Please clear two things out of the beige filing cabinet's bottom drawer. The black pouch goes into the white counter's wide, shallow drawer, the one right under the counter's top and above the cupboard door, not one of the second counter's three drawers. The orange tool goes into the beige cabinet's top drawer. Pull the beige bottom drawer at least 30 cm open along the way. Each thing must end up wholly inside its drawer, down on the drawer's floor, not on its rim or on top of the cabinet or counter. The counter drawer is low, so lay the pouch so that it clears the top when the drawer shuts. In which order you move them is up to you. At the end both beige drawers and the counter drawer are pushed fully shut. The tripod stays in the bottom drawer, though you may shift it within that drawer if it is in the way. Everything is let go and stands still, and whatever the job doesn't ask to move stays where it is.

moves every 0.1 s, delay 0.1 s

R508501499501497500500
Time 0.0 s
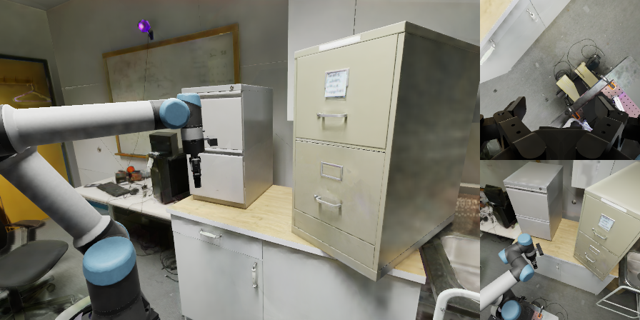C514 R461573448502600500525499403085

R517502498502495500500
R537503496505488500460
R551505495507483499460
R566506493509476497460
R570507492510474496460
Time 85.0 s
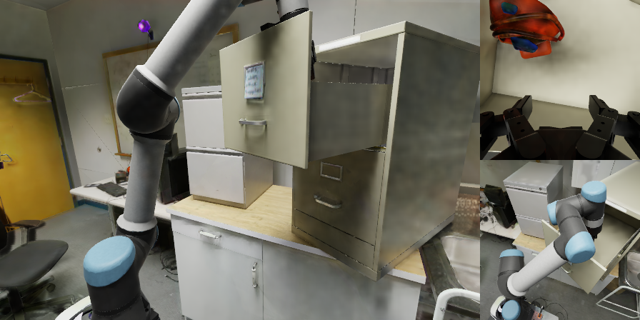C514 R548488418526597501563483576063

R499426488499502471460
R485430480500501474460
R477434475501501476471
R464445466502503480485
R457454462503504483500
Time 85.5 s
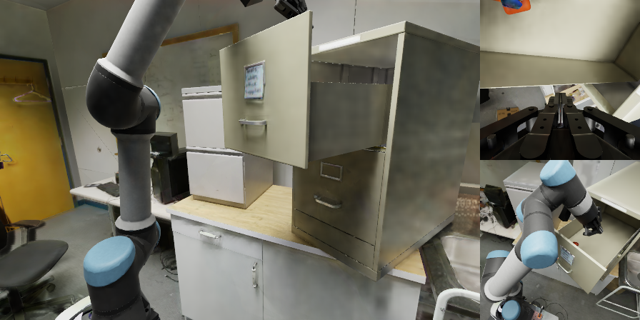C514 R545457410563577499553458573001

R449475457506508488500
R445489455508510490500
R446511456510513493499
R449523458511514495499
R459542465513514497499
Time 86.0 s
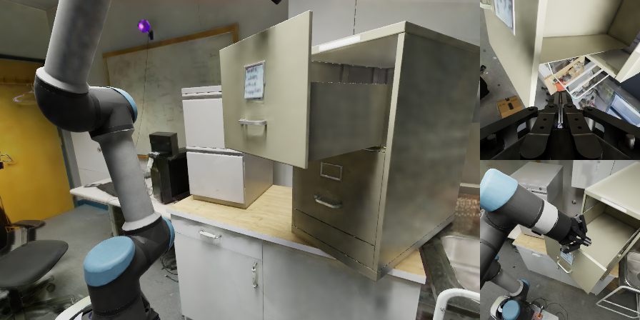C514 R521453389575566496555440558001

R466552470514513497499
R481556482512508497499
R491551490510504497499
R506536501507500498499
R512525506505499499499
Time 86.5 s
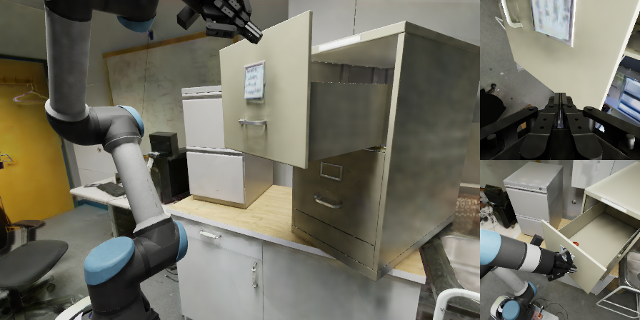C514 R513475381577563499559429539001

R518510512
R519505513
R516500511
R512500508
R508500505
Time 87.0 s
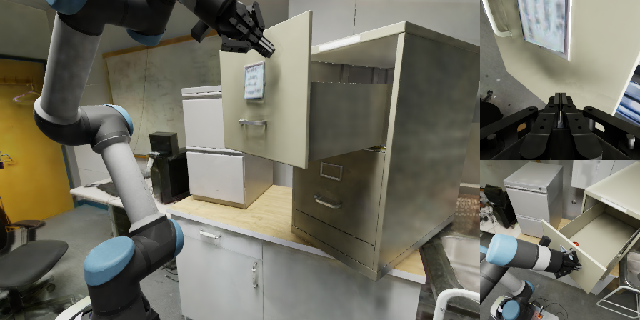C514 R519478385578563501558428538001

R509499506
R509499506
R509499506
R511499508
R514499509500500499499
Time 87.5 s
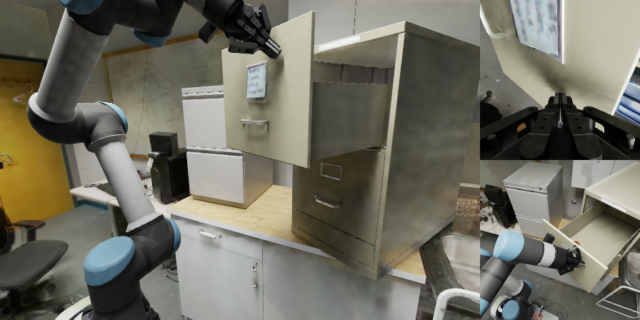C514 R523478388577563501558428538001

R522499515501500498499
R528498519502500497499
R538499526503499496499
R544498529503499496499
R550498534503499495499
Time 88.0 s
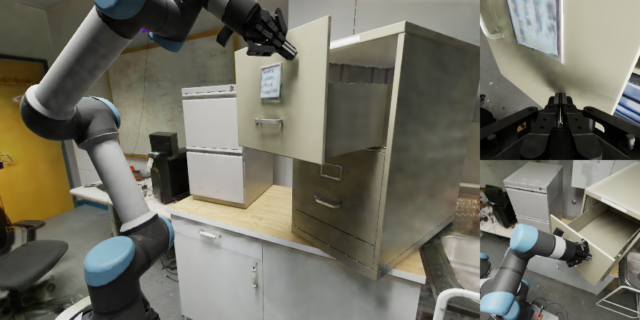C514 R535478395580560502556425536001

R553498536503500495499
R555498537503500494499
R555498538504500495499
R555498537504500494499
R555497538504500495499
